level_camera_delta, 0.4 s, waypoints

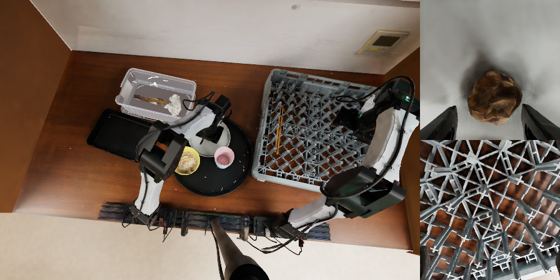R 492 695 277, 8 99 13, 83 0 -55, 93. L 7 874 313, -2 100 -3, 93 1 -38, 49. Camera 905, 1 94 33, 100 -1 0

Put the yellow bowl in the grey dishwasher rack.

R500499500500500500499 L476425488507504491501
